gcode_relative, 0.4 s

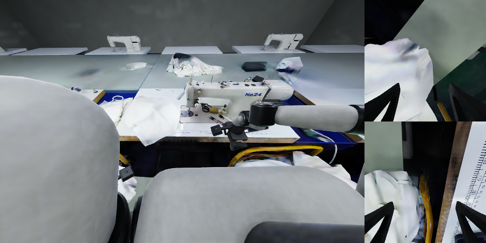R 342 -180 325, -1 0 -100, 100 1 -1, 89. L 142 336 257, 9 -7 -99, -77 -64 -3, 69. Base. Camera 63 59 773, 69 0 -73, -2 -100 -1

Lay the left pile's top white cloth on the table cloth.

T2 G91 G1 X-41.0 Y5.4 Z-30.4 A-1.8 B-0.3 C9.4 S70.2
